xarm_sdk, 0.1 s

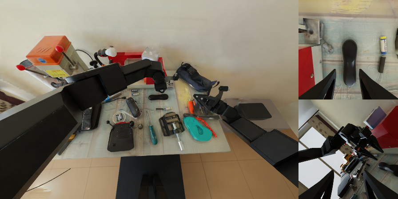R 467 -226 184, 36 90 23, 66 -7 -75, 49. L 575 -61 94, 1 -26 -96, -100 -5 0, 40. Base. Camera 216 25 594, 49 -1 -87, 0 -100 1
right.set_servo_cartesian([466.6, -225.5, 183.6, -72.6, -38.6, -33.1])
right.set_gripper_position(416)
left.set_servo_cartesian([575.4, -61.1, 93.8, 179.9, -15.2, -86.9])
left.set_gripper_position(337)
base.move(0.0, 0.0, 0.0)

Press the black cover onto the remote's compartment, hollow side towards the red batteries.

finish()
